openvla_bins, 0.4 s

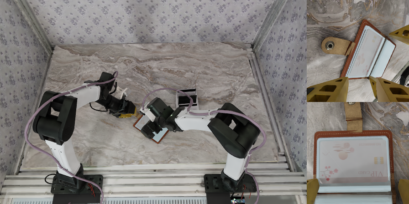R -5 95 1033, -38 14 91, 62 -69 37, 91. L -97 55 1018, 70 44 56, 70 -27 -66, 29. Camera 970, -1 -50 -87

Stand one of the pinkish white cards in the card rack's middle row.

128 128 128 129 128 128 249 128 128 128 128 128 128 76
